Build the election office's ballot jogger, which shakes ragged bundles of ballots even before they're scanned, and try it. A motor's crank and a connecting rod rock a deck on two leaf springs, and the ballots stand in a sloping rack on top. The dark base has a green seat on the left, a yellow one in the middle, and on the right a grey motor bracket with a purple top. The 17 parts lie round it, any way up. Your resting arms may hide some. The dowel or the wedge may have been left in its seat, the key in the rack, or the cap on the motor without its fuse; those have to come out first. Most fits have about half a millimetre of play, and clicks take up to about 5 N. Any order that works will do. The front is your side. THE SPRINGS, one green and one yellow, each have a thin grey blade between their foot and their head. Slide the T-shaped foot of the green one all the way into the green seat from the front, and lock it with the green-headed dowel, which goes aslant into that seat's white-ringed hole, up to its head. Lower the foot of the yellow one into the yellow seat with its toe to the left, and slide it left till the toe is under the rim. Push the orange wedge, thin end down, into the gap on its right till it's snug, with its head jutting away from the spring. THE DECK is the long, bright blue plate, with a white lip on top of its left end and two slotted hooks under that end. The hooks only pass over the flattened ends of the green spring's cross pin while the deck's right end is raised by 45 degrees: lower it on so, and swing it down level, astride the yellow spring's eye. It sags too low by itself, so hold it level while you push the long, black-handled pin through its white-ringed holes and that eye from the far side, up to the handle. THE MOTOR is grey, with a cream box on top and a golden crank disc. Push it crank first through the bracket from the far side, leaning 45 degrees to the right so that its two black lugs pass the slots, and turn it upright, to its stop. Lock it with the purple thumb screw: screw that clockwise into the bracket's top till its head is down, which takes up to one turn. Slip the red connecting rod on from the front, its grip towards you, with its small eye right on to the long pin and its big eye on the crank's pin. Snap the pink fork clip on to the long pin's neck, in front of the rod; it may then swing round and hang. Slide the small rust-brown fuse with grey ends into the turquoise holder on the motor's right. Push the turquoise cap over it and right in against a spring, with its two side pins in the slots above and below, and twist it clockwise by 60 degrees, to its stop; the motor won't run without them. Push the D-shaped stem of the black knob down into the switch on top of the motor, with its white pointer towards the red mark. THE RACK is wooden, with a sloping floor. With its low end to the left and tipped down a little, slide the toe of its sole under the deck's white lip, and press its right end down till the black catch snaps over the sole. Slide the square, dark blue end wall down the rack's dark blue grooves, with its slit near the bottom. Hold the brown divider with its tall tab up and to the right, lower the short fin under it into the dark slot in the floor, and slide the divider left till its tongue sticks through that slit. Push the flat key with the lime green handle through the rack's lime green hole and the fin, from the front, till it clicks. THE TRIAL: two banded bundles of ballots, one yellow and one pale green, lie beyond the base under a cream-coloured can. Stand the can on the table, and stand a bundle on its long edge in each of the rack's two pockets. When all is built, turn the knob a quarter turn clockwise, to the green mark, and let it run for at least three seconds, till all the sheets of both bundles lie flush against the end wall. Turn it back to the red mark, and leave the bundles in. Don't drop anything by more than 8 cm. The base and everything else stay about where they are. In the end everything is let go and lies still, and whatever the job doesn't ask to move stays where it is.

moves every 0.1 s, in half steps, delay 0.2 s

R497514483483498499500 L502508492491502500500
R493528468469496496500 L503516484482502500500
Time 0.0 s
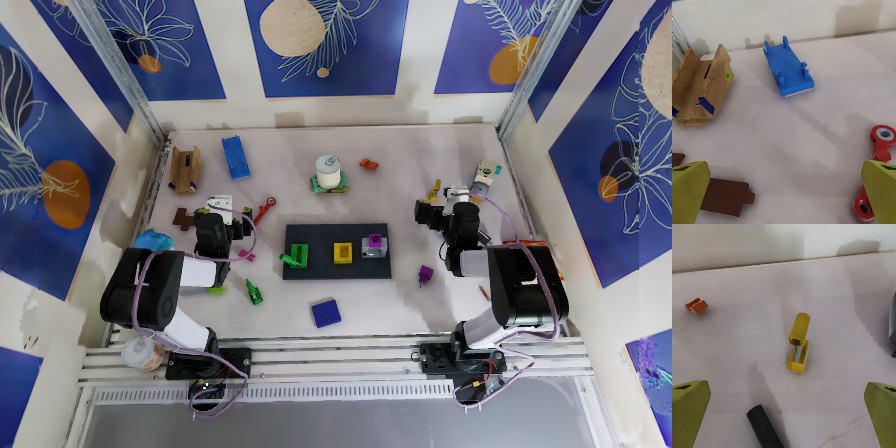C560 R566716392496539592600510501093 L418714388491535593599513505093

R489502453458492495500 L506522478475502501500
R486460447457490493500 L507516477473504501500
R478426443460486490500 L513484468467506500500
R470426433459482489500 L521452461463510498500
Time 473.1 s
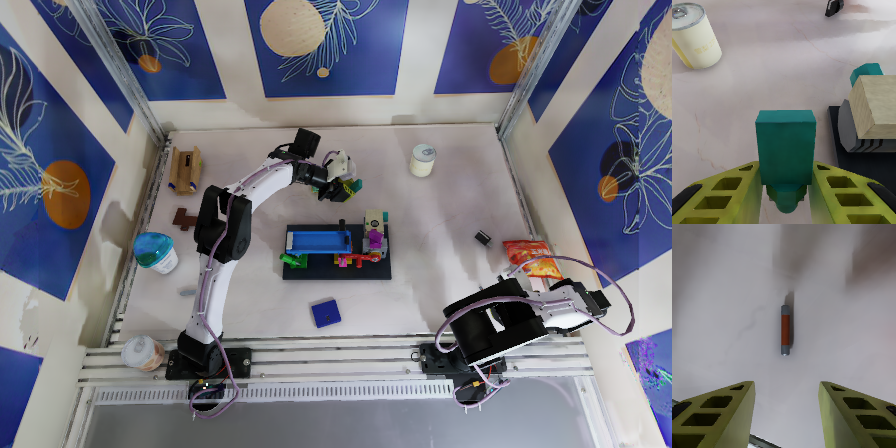C560 R597726321481587546592500540036 L509711398583556498499499400025

hold
R503504504
R506508507501502498500
R507514512502504496500 L500504500
R507522517 L500504500
R503532521 L500506500
R495540520 L500506500
R493534514 L500504500
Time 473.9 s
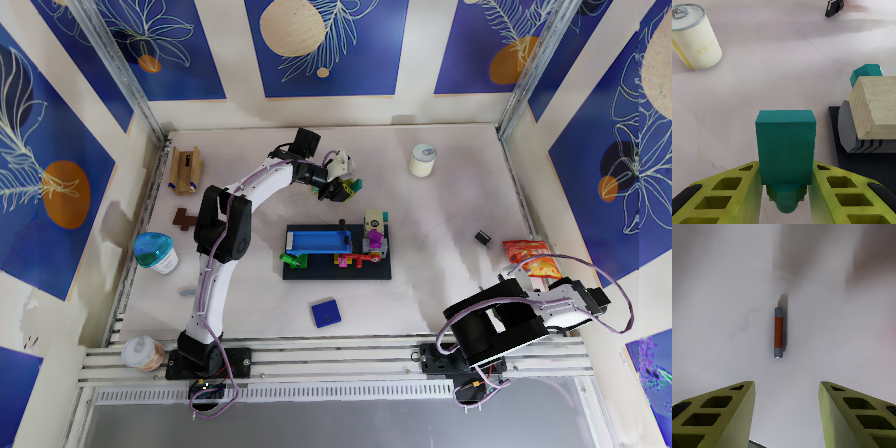C560 R598727323482587546591497540036 L509711399583556498499499400025

R494532513 L500504500
R495530511 L500504500
R491532509501504503500 L500504500
R489530508 L500504500
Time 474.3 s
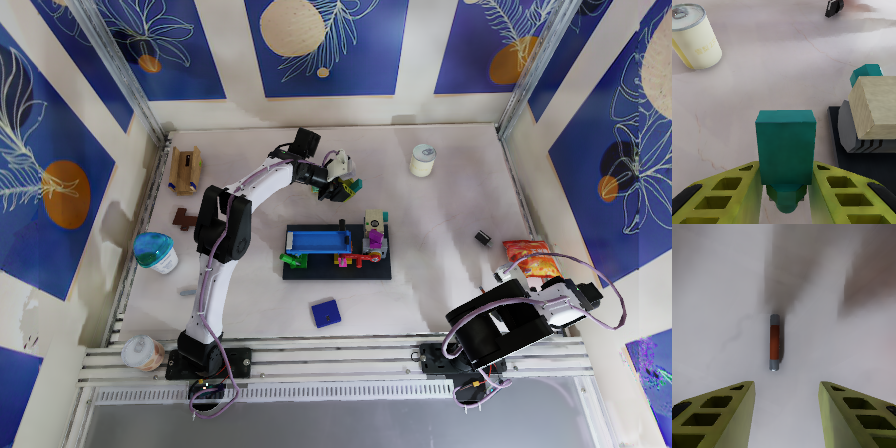C560 R597730325483587546591497540036 L509711399583556498499499400025

R489528508498502504500 L500504500
R488526507 L500504500
R487526505 L500504500
R488524503 L499504502
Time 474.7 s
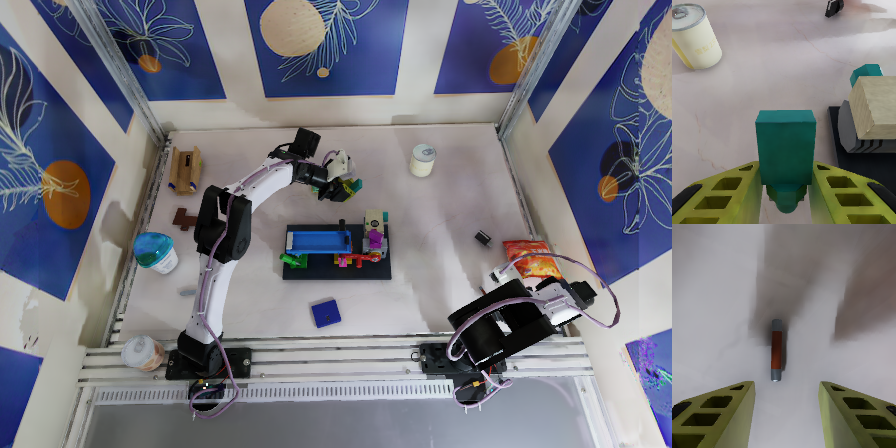C560 R596732326482587546591497541036 L509711399583556498499499400025

R487522500498504504500 L499504502
R491518500 L500504500
R494516499 L500504500
R494516499
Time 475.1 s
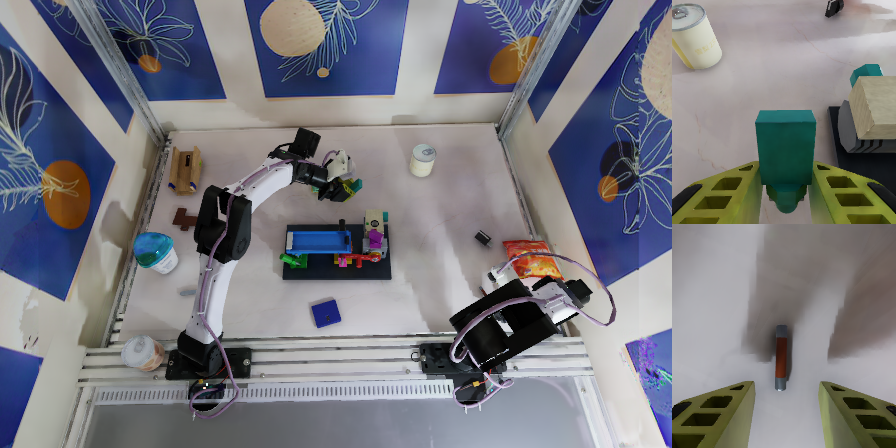C560 R595734326481587546591498541036 L509711399583556498499499400025

R492516498
R492516498
R494512499
R497506501
hold
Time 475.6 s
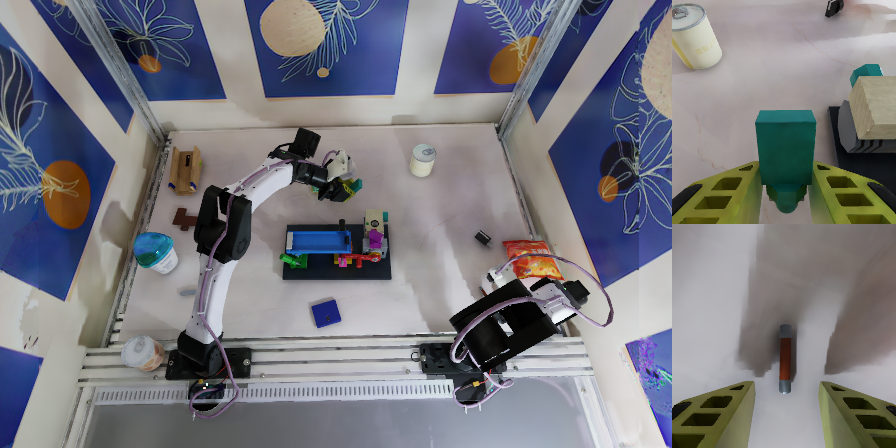C560 R594735326481587545591499541036 L509711399583556498499499400025

hold
hold
hold
hold
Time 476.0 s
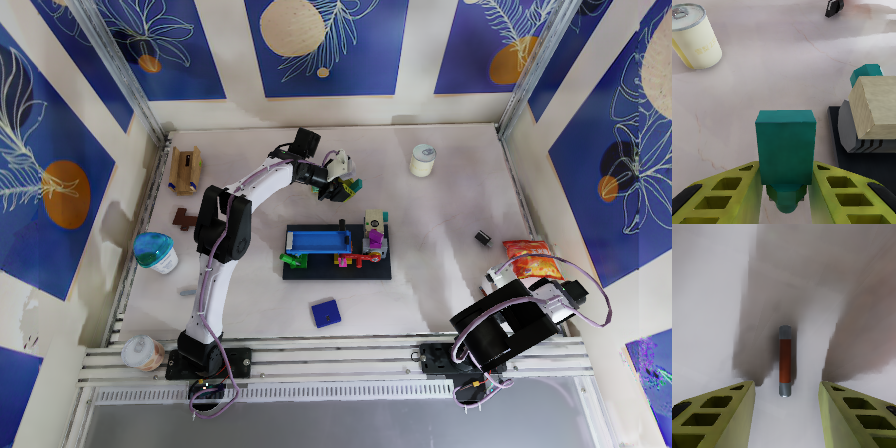C560 R594736326481587546592499540036 L509711399583556498499499400025

R500502500499498502463
R500502500499498502463
R500502500500498500485
R501502498500498500494
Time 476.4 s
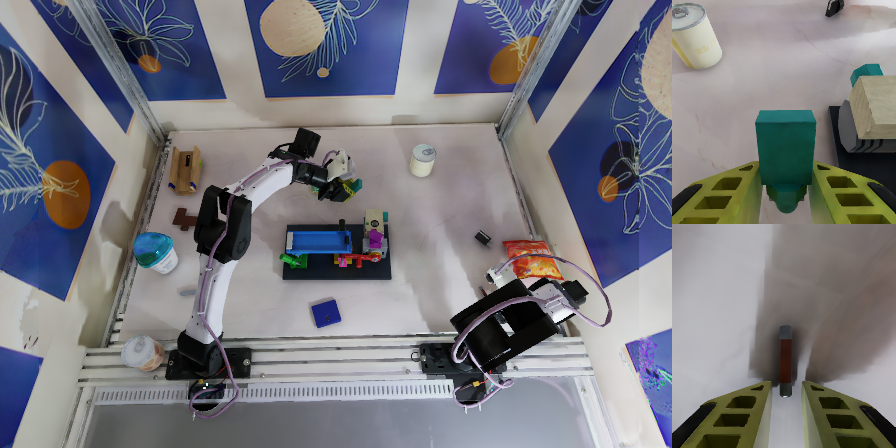C560 R594736326481587546592499540011 L509711399583556498499499400025

R501502498500498500494
R501502498500500500494
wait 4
R494494495498500504494
R488486492497500507494
R485466495495498506494
R482448500495498506494
R479430521497488496494
R475424539502482487494
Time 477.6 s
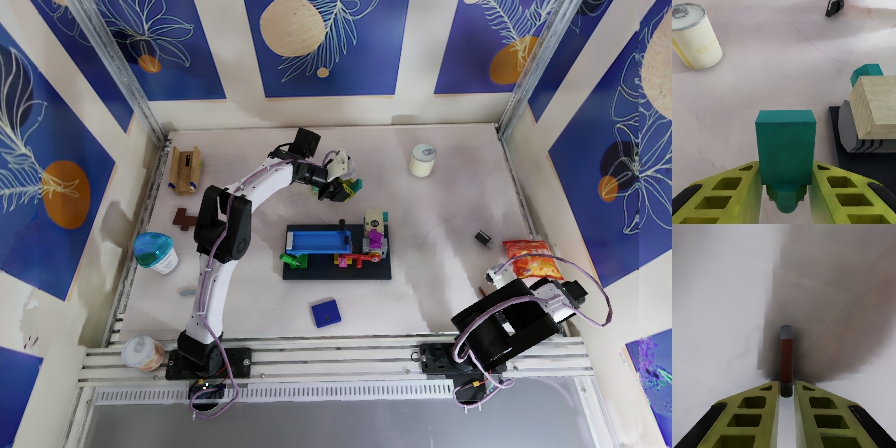C560 R593735326479587544592502540006 L509711399583556498499499400025

R467434542503480488494
R469446536502484492494
R476454533503486495494
R477454535504486491494
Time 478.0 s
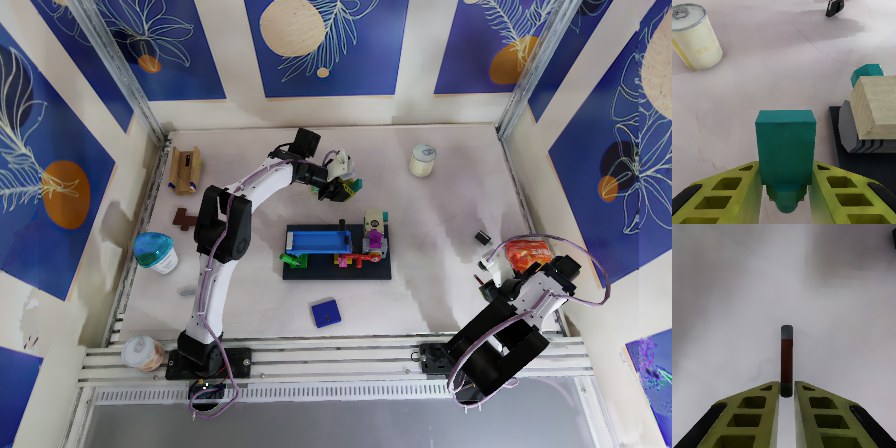C560 R589726332479588543585494553006 L509711399583556498499499400025

R477452538507484490494
R477450540510484489494
R478448541511484490494
R479448543514482489494
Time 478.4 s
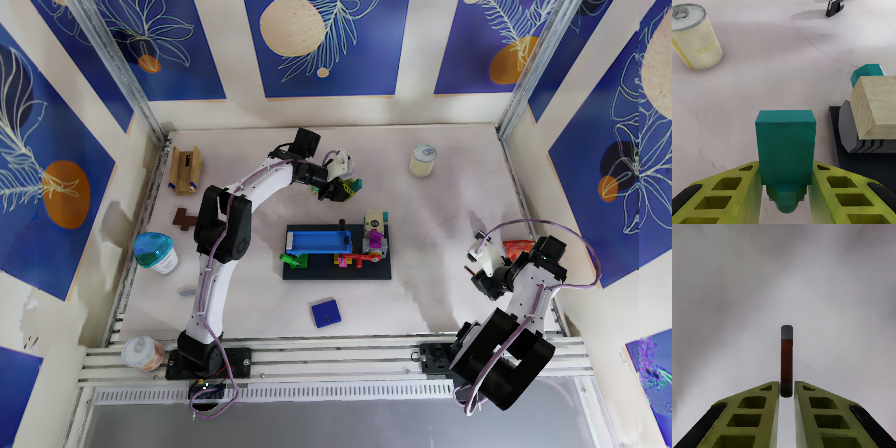C560 R583722338476588541577491563006 L509711399583556498499499400025

R480444546516482490494
R479444550519482489494
R480444552519480489494
R477446553519480489494
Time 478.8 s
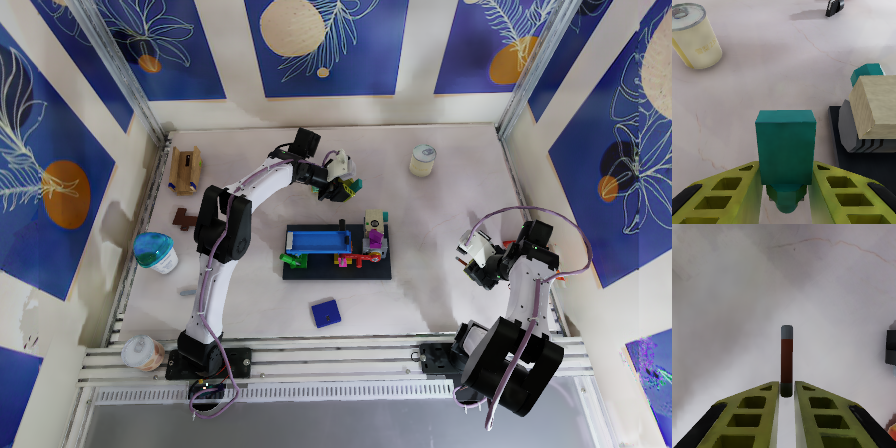C560 R578717343474587541568486572006 L509711399583556498499499400025

R481448559520480490494
R482454562524480491494
R482456567526480492494
R481456568528478491494
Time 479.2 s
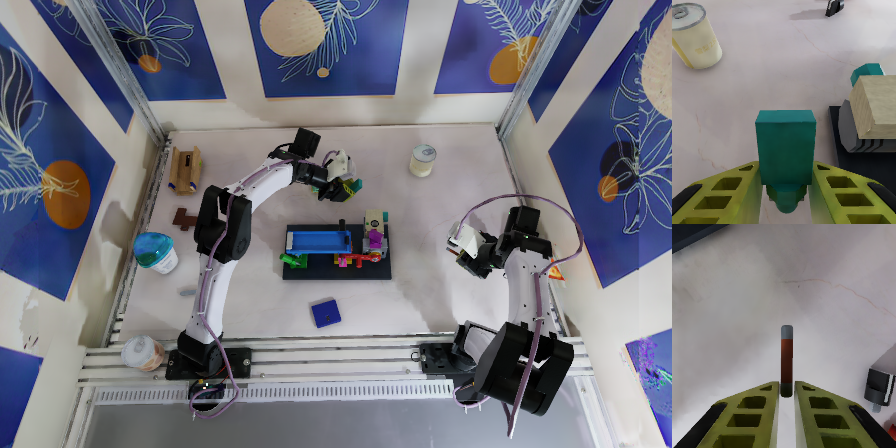C560 R573713348471586541556481580006 L509711399583556498499499400025

R477458571529476490494
R475464572531474490494
R475470572531474490494
R475470572531474490494
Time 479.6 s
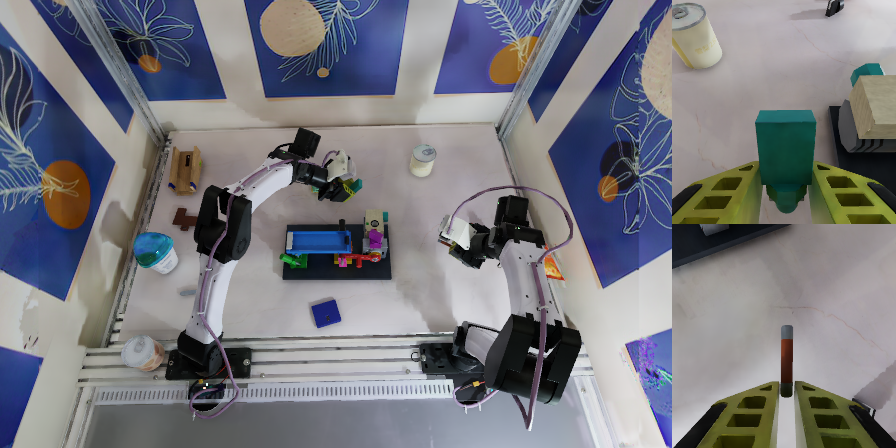C560 R568712354468585542547476585006 L509711399583556498499499400025

R463474582535466492494
R452476592537458491494
R460474583537466493494
R455472585537464496494
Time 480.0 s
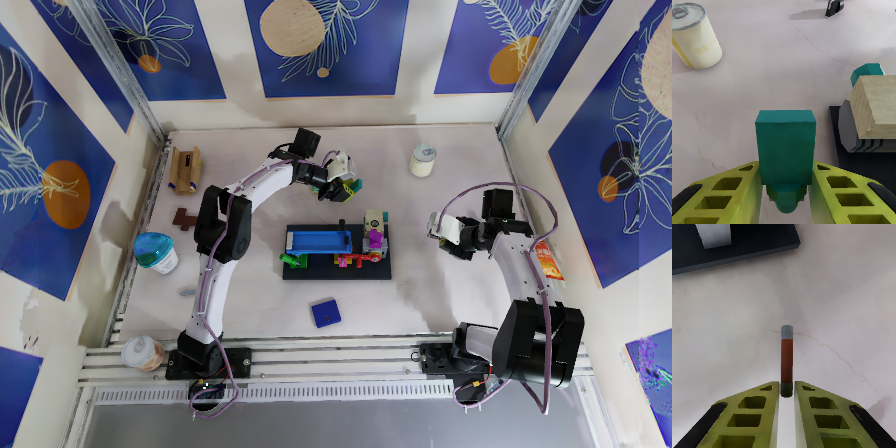C560 R562714361464584541533470589006 L509711399583556498499499400025

R450470587539460497494
R453470580534464498494
R453472575533468500494
R457470568530472501494
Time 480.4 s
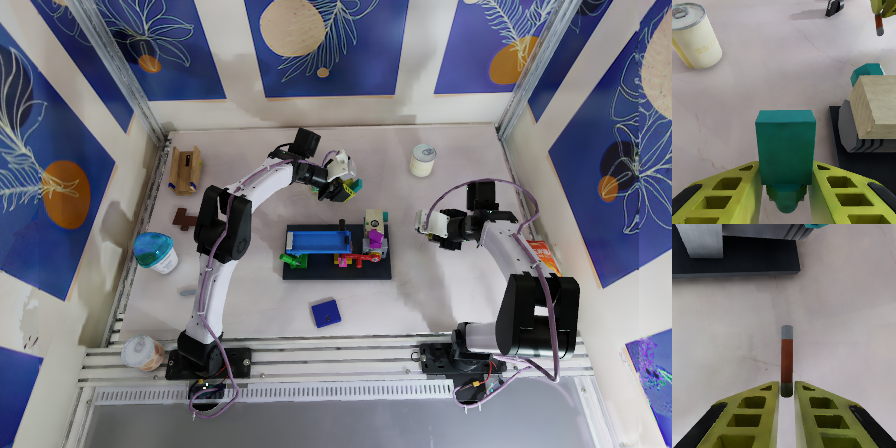C560 R556717369459582540516463592006 L509711399583556498499499400025

R455472567528472502494
R466468557525480503494
R468468549522484504494
R469468541520488505494
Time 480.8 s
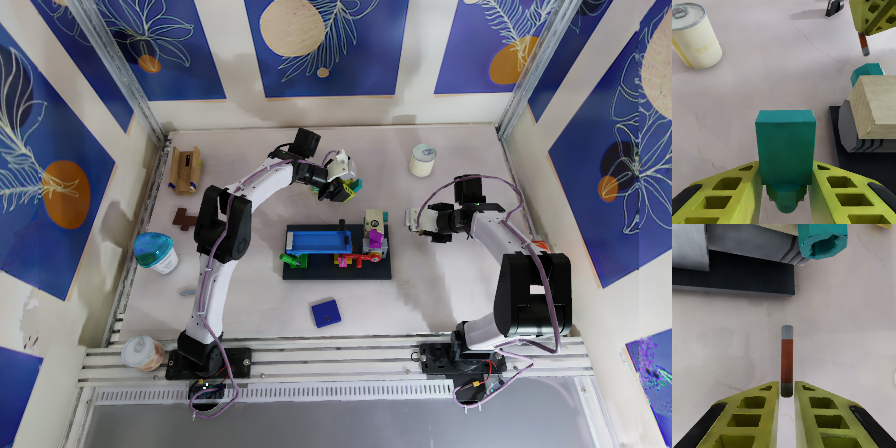C560 R550719374456581539504459591007 L509711399583556498499499400025

R468470540517490506494
R473470538517492506494
R477466535515494505494
R476464533515496505494
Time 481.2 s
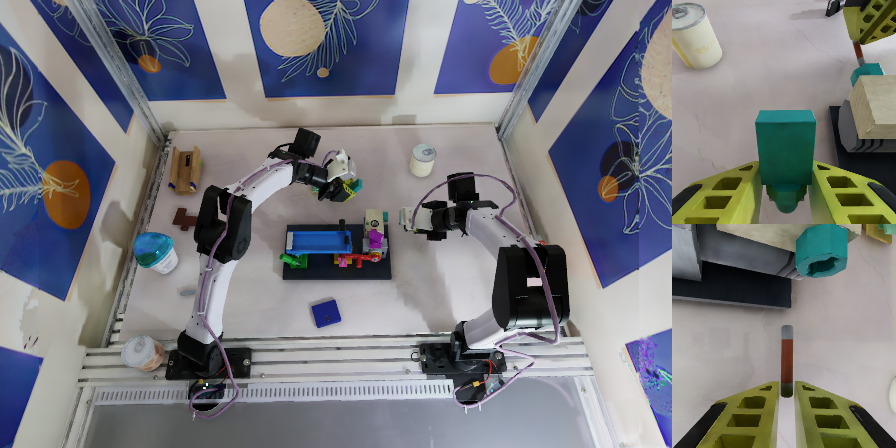C560 R547720376454580538500457590007 L509711399583556498499499400025

R472466531513498506494
R476468528513498506494
R478470527513498506494
R485470531513500506494
